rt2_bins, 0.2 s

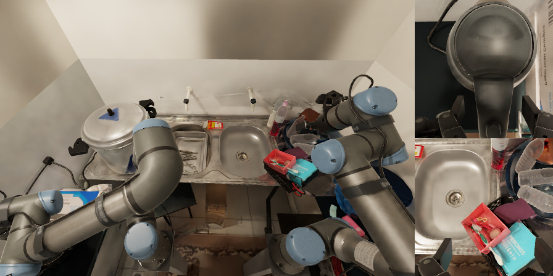R 378 -357 411, 48 2 -88, 0 -100 -2, 88. L 2 698 202, 0 21 -98, 100 -1 0, 64. Camera -129 42 951, 65 3 -76, 3 -100 -1

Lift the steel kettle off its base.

0 128 128 128 128 128 128 0 128 130 113 128 128 128 68
